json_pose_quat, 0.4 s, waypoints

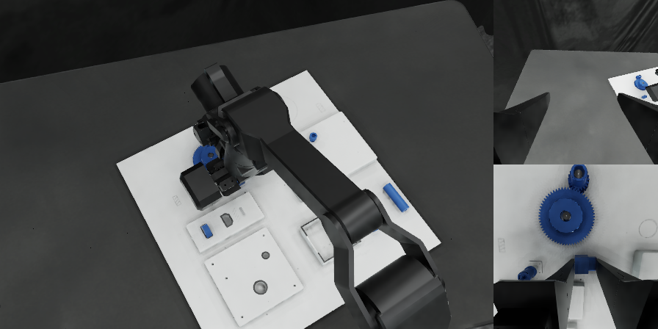R 488 -103 21, 17 5 -98, 30 -95 0, 24. L 354 252 291, 78 -1 -63, -1 -100 0, 86. Camera 156 -34 759, 43 -11 -90, -26 -97 -1
{"right": {"position": [0.488, -0.103, 0.021], "rotation": [0.013, -0.984, -0.152, -0.088], "gripper": 0.024}, "left": {"position": [0.354, 0.252, 0.291], "rotation": [0.003, 0.903, -0.002, 0.430], "gripper": 0.086}}

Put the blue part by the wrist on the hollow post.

{"right": {"position": [0.487, -0.104, 0.069], "rotation": [0.013, -0.984, -0.152, -0.089], "gripper": 0.021}, "left": {"rotation": [0.004, 0.903, -0.002, 0.430]}}
